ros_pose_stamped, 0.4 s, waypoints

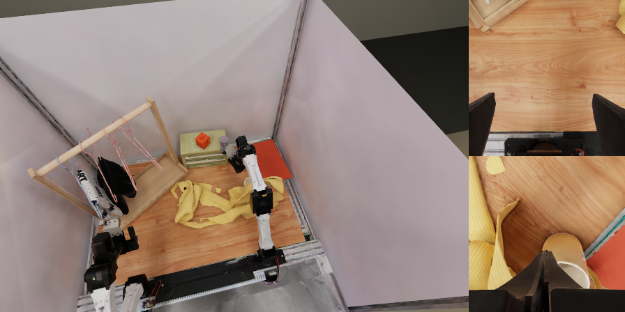R 460 -259 168, 27 33 -91, 66 -75 -8, 0. L 172 303 280, 76 0 -65, 0 -100 0, 87. Camera -198 -96 1334, 54 -12 -83, -22 -98 0
right_pose: {position: {x: 0.4601, y: -0.2591, z: 0.1683}, orientation: {x: -0.917, y: -0.335, z: -0.187, w: 0.112}}
right_gripper: {position: 0.0000}
left_pose: {position: {x: 0.1720, y: 0.3025, z: 0.2796}, orientation: {x: 0.909, y: -0.001, z: 0.417, w: 0.001}}
left_gripper: {position: 0.0871}

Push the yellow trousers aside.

right_pose: {position: {x: 0.4270, y: -0.2163, z: 0.1888}, orientation: {x: -0.915, y: -0.359, z: -0.169, w: 0.069}}
left_pose: {position: {x: 0.1731, y: 0.3031, z: 0.2816}, orientation: {x: 0.908, y: 0.003, z: 0.418, w: 0.000}}
